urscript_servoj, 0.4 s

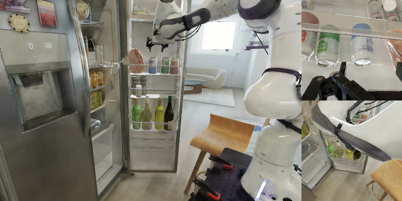R joints -57 20 45 -87 -47 135 47, 722 -322 1247, 49 -48 -73, 70 72 0, 79. Camera 62 631 1266, 56 -77 -31, -80 -59 2
servoj([-1.0000, 0.3480, 0.7794, -1.5173, -0.8270, 2.3539, 0.8245])
rq_move(24)

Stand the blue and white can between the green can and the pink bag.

servoj([-0.9965, 0.3517, 0.7795, -1.5116, -0.8282, 2.3487, 0.8237])
rq_move(25)
